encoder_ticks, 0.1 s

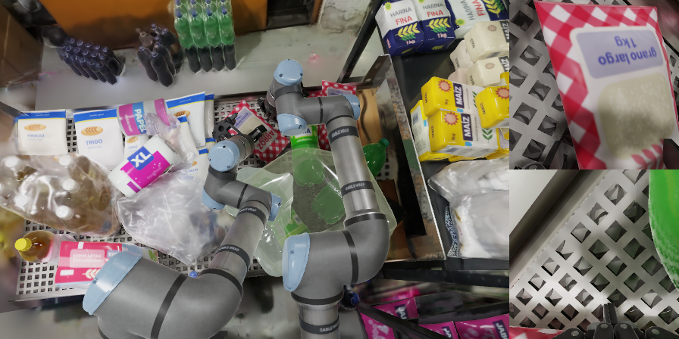R joints 94 -23 32 -102 -83 46, 881 -24 18, 4 13 -99, -68 -73 -12, 0. L joints 67 -44 89 -168 -93 -62, 797 40 26, 48 -26 -84, 48 -72 50, 88. Camera 365 46 1082, 29 -1 -96, -3 -100 0
3114,1791,2409,888,1107,2576,0,2807,1547,3055,141,991,1343,88

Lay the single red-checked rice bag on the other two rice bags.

3117,1783,2426,878,1107,2579,0,2806,1548,3057,146,992,1342,87
